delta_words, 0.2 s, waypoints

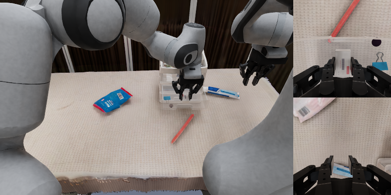R 425 490 642, 0 100 0, -100 0 1, 30. L 160 576 652, 0 100 -1, -100 0 3, 28. Camera 675, -2 66 75, 100 3 0

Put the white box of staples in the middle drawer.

R right 0 open 1 L right 6 down 7 tipaway 0 close 28
